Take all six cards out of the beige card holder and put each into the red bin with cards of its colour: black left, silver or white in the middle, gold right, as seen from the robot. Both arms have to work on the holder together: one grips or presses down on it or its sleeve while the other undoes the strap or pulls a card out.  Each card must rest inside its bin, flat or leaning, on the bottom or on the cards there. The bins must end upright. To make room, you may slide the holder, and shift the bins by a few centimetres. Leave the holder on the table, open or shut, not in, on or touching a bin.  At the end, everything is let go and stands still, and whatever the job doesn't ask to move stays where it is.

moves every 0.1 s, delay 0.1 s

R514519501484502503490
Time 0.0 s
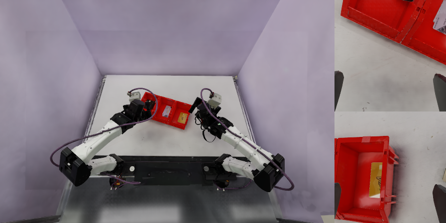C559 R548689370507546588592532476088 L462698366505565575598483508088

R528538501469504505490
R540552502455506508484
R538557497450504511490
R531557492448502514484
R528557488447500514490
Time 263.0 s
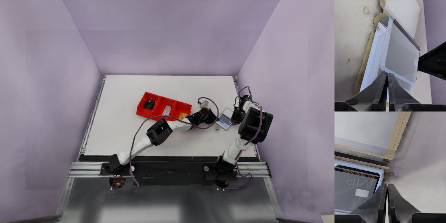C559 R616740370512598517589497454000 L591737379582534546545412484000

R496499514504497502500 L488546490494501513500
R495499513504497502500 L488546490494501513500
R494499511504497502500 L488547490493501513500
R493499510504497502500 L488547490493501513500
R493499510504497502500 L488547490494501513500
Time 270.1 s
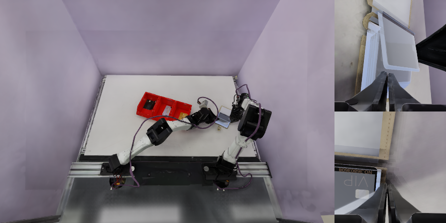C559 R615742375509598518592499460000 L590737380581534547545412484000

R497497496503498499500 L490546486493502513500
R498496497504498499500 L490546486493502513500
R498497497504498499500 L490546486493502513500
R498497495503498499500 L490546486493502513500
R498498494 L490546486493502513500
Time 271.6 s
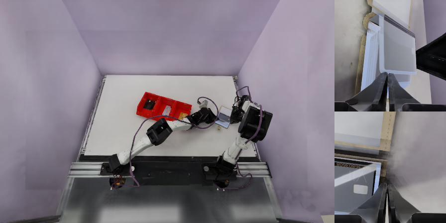C559 R614742373505597522592504462000 L590737380581534547545412484000

R516496491499501495500 L490546486493502513500
R516496491499501495500 L490546486493502513500
R517496492499501494500 L490546486493502513500
R517496492499501494500 L490546486493502513500
R515488494500501494500 L490546486493502513500
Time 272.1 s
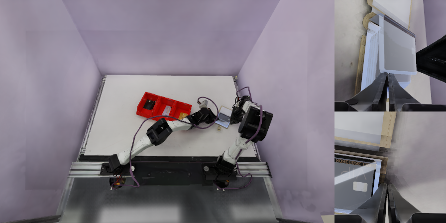C559 R614742373503598522593505463000 L590737380581534547545412484000

R513481497500501494500 L490546486493502513500
R511475503501501495500 L490546486493502513500
R510471507501500495500 L490546486493502513500
R512475510502501494500 L490546486493502513500
R512480511503501494500 L490546486493502513500
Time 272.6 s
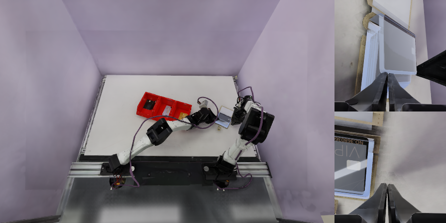C559 R614738370503598519592505462000 L590737380581534547545412484000

R511486508503501494500 L490546486493502513500
R510489509503501494500 L490546486493502513500
R511490510503501494500 L490546486493502513500
R512490511504501494500 L490546486493502513500
R510490511504500494500 L490546486493502513500
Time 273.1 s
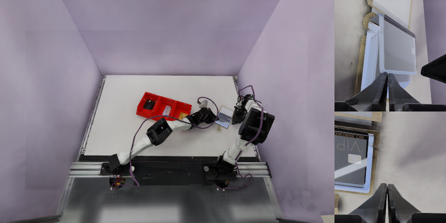C559 R615736370504598518592504462000 L590737380581534547545412484000

R508492509503500496500 L490546486493502513500
R505496506502500497500 L490546486493502513500
R503499505 L490546486493502513500
R500501502 L490546486493502513500
R499502502 L490546486493502513500
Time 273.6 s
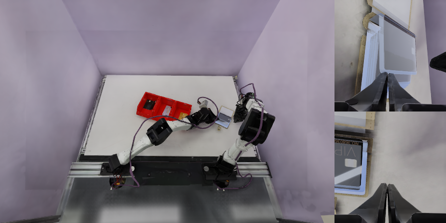C559 R617733372508598521592501461000 L590737380581534547545412484000

R499502502 L490546486493502513500
R499502501 L490546486493502513500
R499502500 L490546486493502513500
R499502500 L490546486493502513500
R499502499 L490546486493502513500
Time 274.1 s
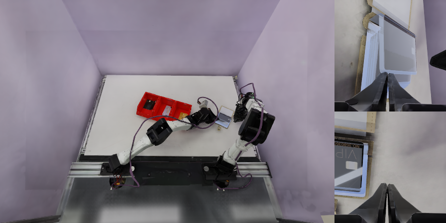C559 R618733372509597522592500462000 L590737380581534547545412484000

R499502499 L490546486493502513500
R499502499 L490546486493502513500
R499502499 L490546486493502513500
R499502499 L490546486493502513500
R499502499 L490546486493502513500
R499502499 L490546486493502513500
R499502499 L490546486493502513500
R499502499 L490546486493502513500
R497501505499501501514 L490538486493502513500
R495501512498502501510 L491531485493502513500
R493501518498504502518 L491524485493502513500
R493501521497506502507 L492517485493502513500
R493501517496507502516 L492510484493502513500
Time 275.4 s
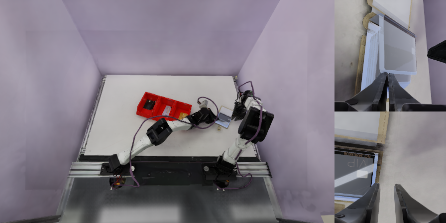C559 R616733377508597523593501463016 L590737380581534547546412484000

R493501515495508502510 L493502484493502513500
R493501514494508502517 L493503485494502512500
R493501513494508502510 L495503486495502510500
R493502513494508502517 L496503486496502508500
R493502510494508502510 L497503487497502507500
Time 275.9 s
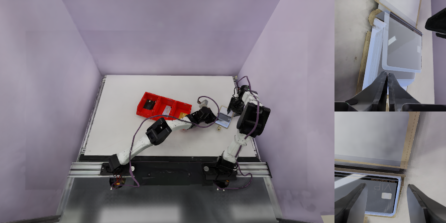C559 R613733386507598521591502458039 L589737380579540547551415487000

R495502505494507501507 L497502487497502507500
R495503503494506501512 L497502488497502507500
R495504500495505500511 L496503488497502507500
R496505501495505500508 L497502488497502507500
R497504499496504500500 L497503488497502506500
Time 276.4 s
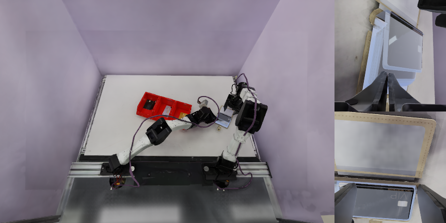C559 R611734390507598518589502455058 L589737380579540547551415488000

R497504500496504500512 L497502488497502506500
R497505500496504500512 L497502488497502506500
R496505502497503500509 L497502488497502506500
R496505501497503500500 L497502488497502506500
R498504499497503499500 L497502488497502506500
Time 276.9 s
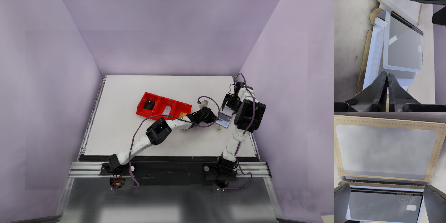C559 R609735392506598517589502454070 L589737379579541547551415488000

R501503498497503499500 L498502487497502506500
R502502498497503499500 L498502487497502506500
R502502498497503499500 L498502487497502506500
R502502498497503499500 L497502488497502506500
R502502497498502500500 L497502488497502506500
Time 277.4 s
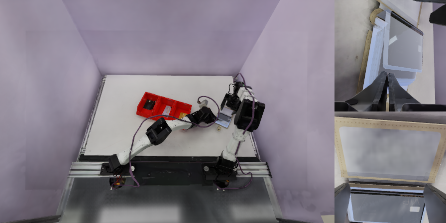C559 R609735393507598516588502453070 L589737379579541546551415488000

R500501496 L497502489497502506500
R500500497 L497502488497502506500
R500500498 L497502488497502506500
L498502487497502506500
L498502488497502506500
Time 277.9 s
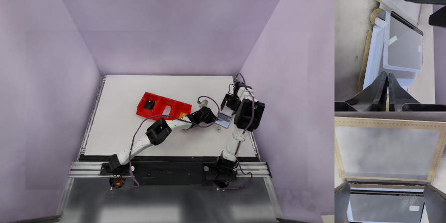C559 R609736392507599515588501452070 L589737379579541546551415488000

L498502488497502506500
L498492489497502506500
L498482488497502506500
L499473489497502506500
L500463489498502504500
L503452491499502502500
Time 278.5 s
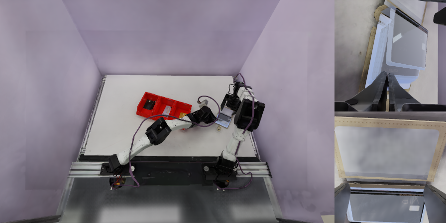C559 R609736392507599514588501452070 L588738379577546545555417490000

L506441492
L509430494502502496500
L514425497504502491500
L518422498506502487500
L521422499507502484500
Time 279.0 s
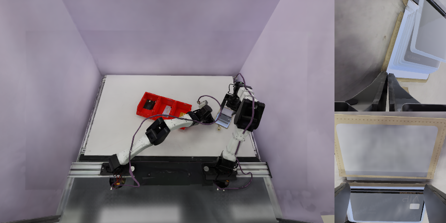C559 R609736392507599514588501452070 L583741376568560541568426496000

L522421500508502483500
L524419501508502482500
L524420501508502482500
L522423502508502482500
L518423503507502484500
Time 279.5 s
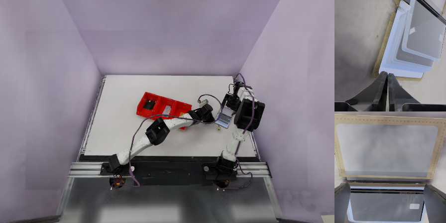C559 R609736392507599514588501452070 L584737377569559542567426495000

L514434501506502487500
L512448500504501489500
L507468498502501493500
L505484497501501496500
L504489496500501497500
